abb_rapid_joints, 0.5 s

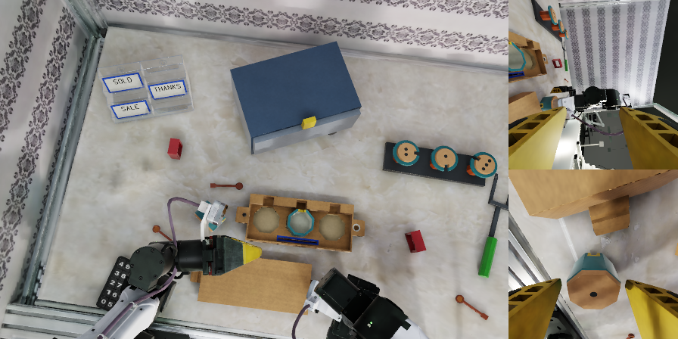R joints 55 85 47 -52 0 -20, 131 -123 38, 1 -1 -100, 97 -25 1, 81. L joints -16 78 13 74 64 -94, 218 86 203, 17 -98 5, -8 4 100, 66. Camera 188 83 946, 24 3 -97, 13 -99 0
T_ROB_R: MoveAbsJ [54.8,84.7,46.5,-52.1,0.0,-20.5], vmax, fine, tool0;
T_ROB_R: g_MoveTo 81.1;
T_ROB_L: MoveAbsJ [-16.3,78.3,13.2,74.2,64.3,-94.0], vmax, fine, tool0;
T_ROB_L: g_MoveTo 65.9;

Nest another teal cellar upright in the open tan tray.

T_ROB_R: MoveAbsJ [54.8,84.7,46.4,-51.7,0.0,-20.3], vmax, fine, tool0;
T_ROB_R: g_MoveTo 41.1;
T_ROB_L: g_MoveTo 65.0;
